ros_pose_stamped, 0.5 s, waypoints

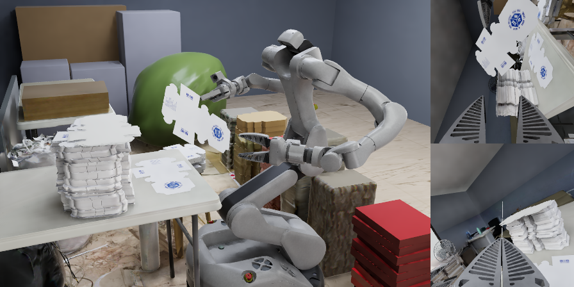R 356 -155 324, 81 59 1, 51 -70 -50, 0. L 339 263 239, 72 -70 0, 0 0 -100, 69. Camera 965 1687 814, -32 -88 -34, -94 34 0
right_pose: {position: {x: 0.3564, y: -0.1552, z: 0.3244}, orientation: {x: -0.703, y: -0.038, z: -0.596, w: 0.385}}
right_gripper: {position: 0.0000}
left_pose: {position: {x: 0.3388, y: 0.2626, z: 0.2393}, orientation: {x: -0.276, y: 0.651, z: -0.651, w: 0.275}}
left_gripper: {position: 0.0692}

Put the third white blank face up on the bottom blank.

right_pose: {position: {x: 0.3536, y: -0.1637, z: 0.2877}, orientation: {x: -0.703, y: 0.109, z: -0.377, w: 0.593}}
left_pose: {position: {x: 0.3390, y: 0.2628, z: 0.2400}, orientation: {x: -0.276, y: 0.651, z: -0.651, w: 0.276}}
left_gripper: {position: 0.0699}
